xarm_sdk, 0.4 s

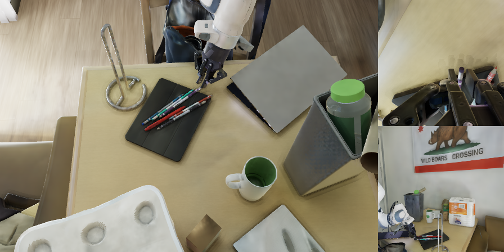R 635 67 34, 30 -27 -92, 67 74 0, 19. Camera 1281 112 974, -45 -6 -89, -14 99 0
arm.set_servo_cartesian([634.7, 66.6, 33.5, 179.9, 23.5, 137.7])
arm.set_gripper_position(185)

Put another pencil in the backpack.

arm.set_servo_cartesian([637.1, 67.3, 23.3, 180.0, 24.0, 137.6])
